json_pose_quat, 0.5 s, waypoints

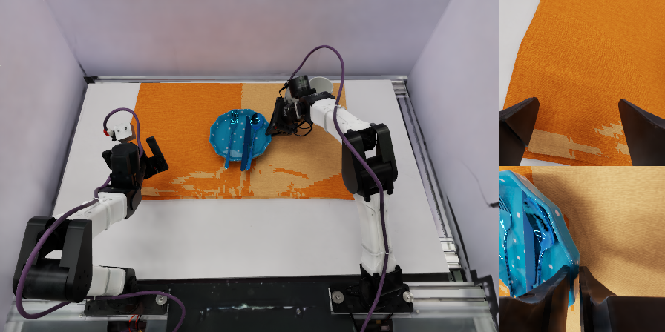R 497 -71 54, 40 46 -80, 0 -87 -50, 8. L 368 293 96, 87 11 -47, 23 -95 19, 85. Camera -168 11 964, 51 -1 -86, -1 -100 1
{"right": {"position": [0.497, -0.071, 0.054], "rotation": [0.252, -0.946, 0.054, -0.195], "gripper": 0.008}, "left": {"position": [0.368, 0.293, 0.096], "rotation": [0.024, 0.845, 0.149, 0.512], "gripper": 0.085}}

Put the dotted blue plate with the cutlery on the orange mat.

{"right": {"position": [0.479, -0.069, 0.030], "rotation": [0.282, -0.945, 0.035, -0.160], "gripper": 0.000}, "left": {"position": [0.368, 0.292, 0.097]}}
